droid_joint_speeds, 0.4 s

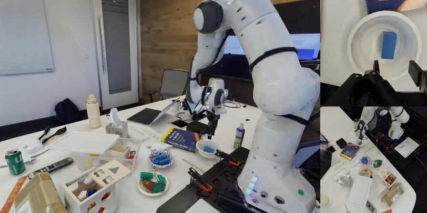R joints -3 37 -27 -135 49 163 94, 366 -299 132, -1 -3 -100, 21 -98 3, 49. Camera -97 557 635, 69 -65 -33, -68 -74 3

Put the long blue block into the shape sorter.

[-0.06, 0.09, 0.06, 0.06, 0.07, 0.02, -0.04, 0.44]
